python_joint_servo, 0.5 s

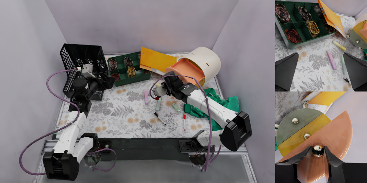R joints 36 76 60 -34 26 -92, 342 -184 211, 74 -1 -67, 59 48 64, 25. L joints -4 51 39 0 20 -27, 320 211 258, 90 -39 -18, -26 -83 49, 90. Camera -185 24 955, 52 2 -86, 0 -100 -2
right.servo_j([0.636, 1.322, 1.049, -0.589, 0.455, -1.599])
right.gripper.move(0.025)
left.servo_j([-0.072, 0.899, 0.687, 0.009, 0.345, -0.464])
left.gripper.move(0.090)

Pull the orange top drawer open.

right.servo_j([0.654, 1.293, 1.029, -0.598, 0.458, -1.587])
right.gripper.move(0.013)
